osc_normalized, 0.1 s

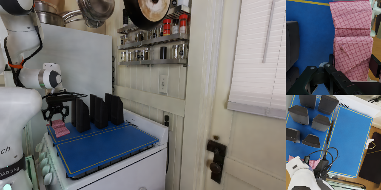R 219 307 117, 2 2 -100, -99 -10 -2, 60. Camera 72 -646 444, 63 75 -17, 77 -64 3

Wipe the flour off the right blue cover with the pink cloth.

[0.002, 0.047, -0.035, -0.002, 0.001, -0.017, 0.55]
